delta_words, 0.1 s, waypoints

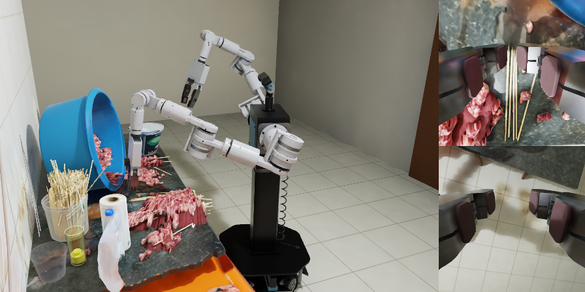R -209 603 2443, -34 94 -7, -54 -13 83, 68. L -412 829 1625, -14 99 -4, -28 0 96, 25. Base. Head 0 30. Camera 1640, 0 34 94, 100 0 0

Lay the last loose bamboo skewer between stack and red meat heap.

R right 1 up 4 away 1 tipaway 0 open 5 L up 13 away 2 cw 1 tipright 1 close 1 B500500500 E499501
